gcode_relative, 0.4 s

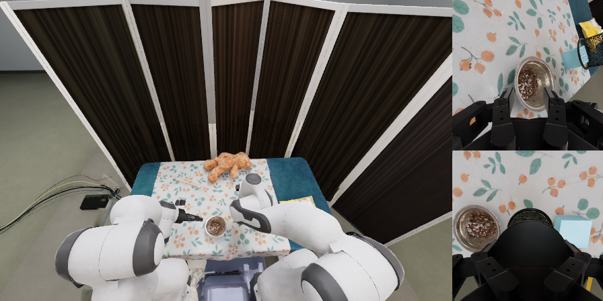R 327 -115 185, 3 7 -100, 7 -100 -7, 82. L 309 140 128, 14 -70 -70, -31 -70 64, 40. Camera -120 -7 1131, 70 -2 -71, -2 -100 1

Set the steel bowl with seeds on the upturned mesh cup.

T1 G91 G1 X-1.1 Y-1.2 Z-0.6 A-1.0 B-0.2 C0.3 S41.6
T2 G91 G1 X-4.5 Y-4.6 Z-15.3 A4.0 B6.8 C3.9 S39.9
